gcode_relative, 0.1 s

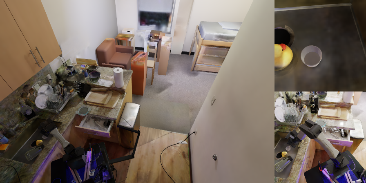R 456 278 -19, 49 51 -70, 74 -67 3, 74. Camera -786 -352 1499, 67 -29 -68, -40 -92 0

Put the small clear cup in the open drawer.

G91 G1 X0.5 Y4.8 Z-5.7 A0.2 B0.0 C0.4 S74.0
